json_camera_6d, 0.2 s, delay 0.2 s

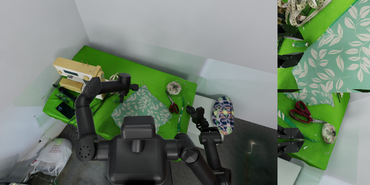R 404 124 1344, -24 -44 87, 96 -26 13, 4. L -152 57 1372, -25 49 83, 5 87 -50, 40. Camera 1275, -2 -49 -87
{"right": {"position": [0.404, 0.124, 1.344], "rotation": [-0.171, -0.857, -0.486, 0.957, -0.262, 0.126], "gripper": 0.004}, "left": {"position": [-0.152, 0.057, 1.372], "rotation": [0.968, 0.078, 0.239, 0.053, 0.866, -0.497], "gripper": 0.040}}

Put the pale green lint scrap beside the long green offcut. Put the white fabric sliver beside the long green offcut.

{"right": {"position": [0.412, 0.129, 1.353], "rotation": [-0.165, -0.860, -0.483, 0.960, -0.253, 0.123], "gripper": 0.024}, "left": {"position": [-0.165, 0.053, 1.376], "rotation": [0.959, 0.093, 0.269, 0.053, 0.869, -0.491], "gripper": 0.042}}
